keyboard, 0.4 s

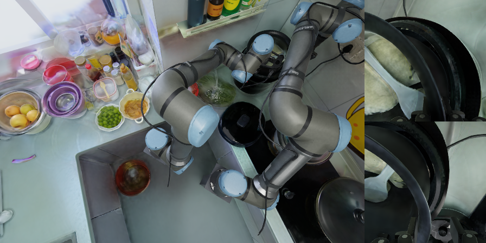R 564 746 602, -20 98 -6, 72 10 -68, 43. L 429 805 604, 38 88 30, -49 46 -74, 16. Camera 1060, 0 94 33, 100 0 0

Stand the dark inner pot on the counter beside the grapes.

R> d8 r20 s3 L> x16
